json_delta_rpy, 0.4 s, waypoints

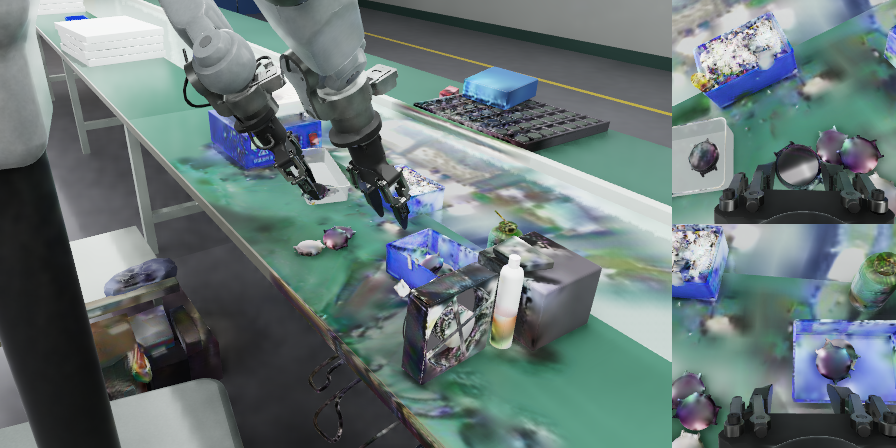R 539 -128 103, 39 11 -91, 29 -96 1, 55. L 471 60 86, 54 3 -84, -22 -96 -18, 46. Camera 162 -858 530, 32 82 -47, 93 -36 0

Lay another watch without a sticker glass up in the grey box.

{"right": {"position": {"x": -129.1, "y": 95.4, "z": -25.6}, "rotation": {"roll": 0.6, "pitch": -0.6, "yaw": 6.7}}, "left": {"position": {"x": 28.4, "y": 168.8, "z": -1.4}, "rotation": {"roll": -8.6, "pitch": 0.8, "yaw": -1.8}, "grip": 0.36}}
